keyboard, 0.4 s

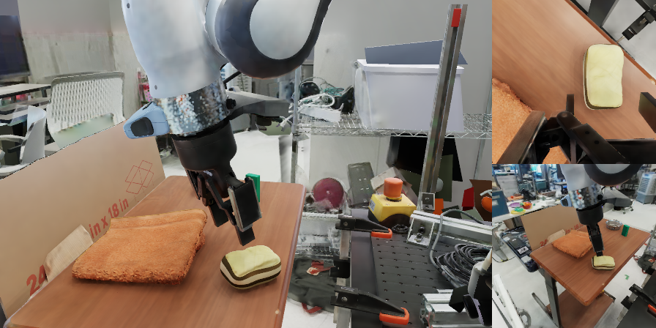R -18 274 557, 26 95 15, 53 -1 -85, 66. Camera 363, 0 30 95, 100 0 0

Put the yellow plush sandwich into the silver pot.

> d8 f29 s1 l1 z21
